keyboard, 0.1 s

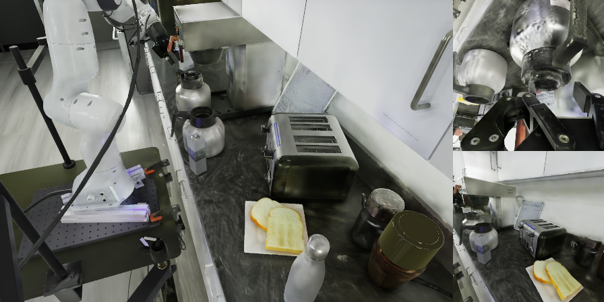R -224 505 1213, 56 76 -34, 48 3 87, 53. Camera 737, 0 65 76, 100 0 0

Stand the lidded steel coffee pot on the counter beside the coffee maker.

> a1 f6 w6 k1 e4 l1 x1
